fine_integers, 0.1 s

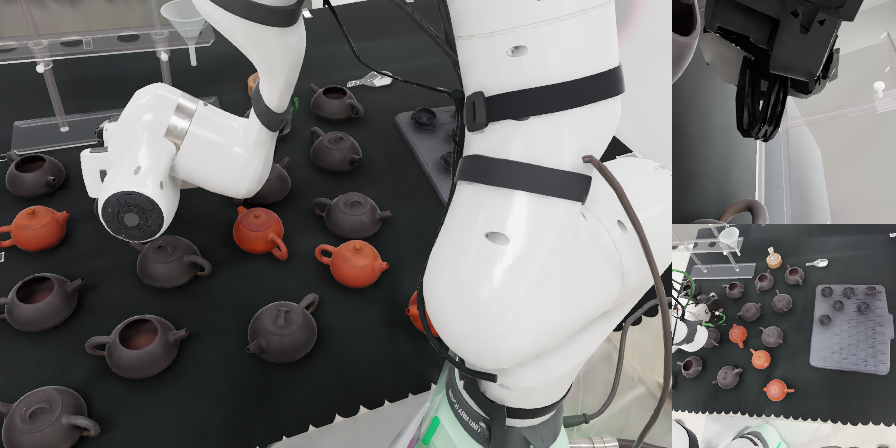R 582 338 106, 85 21 -49, -16 98 14, 54, tips -13 -77 261, -14 2 267, -38 -48 187, -55 -49 184, -73 -50 175. Camera -247 307 724, 66 -27 -70, -35 -94 4
58173,33771,10575,-815,20888,2470,5431,-1322,-7726,26066,-1418,206,26694,-3771,-4833,18748,-5545,-4875,18355,-7335,-5032,17487

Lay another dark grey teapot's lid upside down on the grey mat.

56314,26938,13914,2365,22702,3556,3444,-1315,-7752,26067,-1423,177,26693,-3772,-4834,18748,-5545,-4875,18355,-7335,-5032,17486
